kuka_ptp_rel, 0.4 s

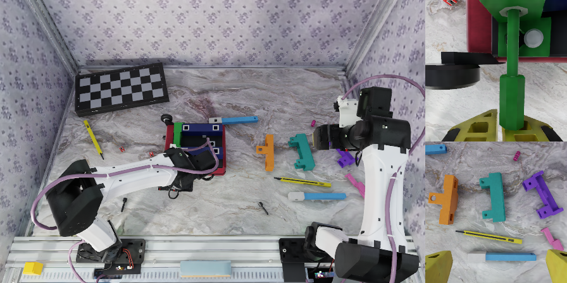R joints -11 65 79 -76 -6 -11, 242 -335 258, 47 1 -88, 2 -100 0, 76. L joints -59 91 60 -60 -25 -57, 199 126 77, 34 27 -90, 3 -96 -27, 0. Camera -170 -2 953, 50 0 -86, 0 -100 0

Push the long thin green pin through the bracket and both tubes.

L: PTP_REL {A1 3.65, A2 2.04, A3 2.32, A4 2.14, A5 -0.15, A6 3.94}
